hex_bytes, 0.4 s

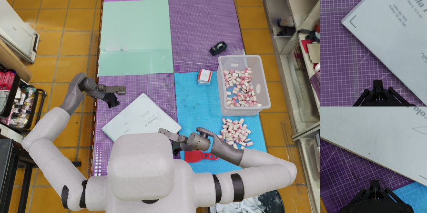R 38 1183 278, -42 90 13, 31 0 95, 0. L -247 1187 520, 44 90 2, 6 0 -100, 0. Camera 1233, -1 92 39, 100 2 0

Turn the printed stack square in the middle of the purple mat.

84775B9ED7FC80181FFFF7C68839587B9807883FFF
